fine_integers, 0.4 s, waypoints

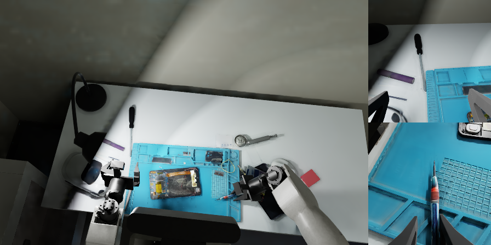R 387 -190 18, -26 62 -74, 93 37 -2, 24. L 437 236 135, 91 -3 -40, -3 -100 -1, 89. Camera 70 -1 1326, 42 3 -91, 10 -99 2
38659,-19045,1752,-14013,-20438,-5121,2427,43745,23614,13471,26229,-534,17116,8935

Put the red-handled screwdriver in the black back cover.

38767,-19068,3092,-14073,-20449,-5263,220,43745,23614,13471,26229,-534,17116,8935
